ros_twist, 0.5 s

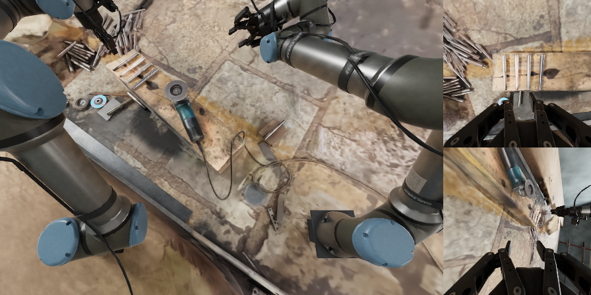R 703 -57 342, 12 76 -64, 10 64 77, 60. L 718 459 282, 0 0 -100, -68 -74 0, 38. Camera 76 -5 873, 33 0 -94, 0 -100 0

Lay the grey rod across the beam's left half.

finished: true
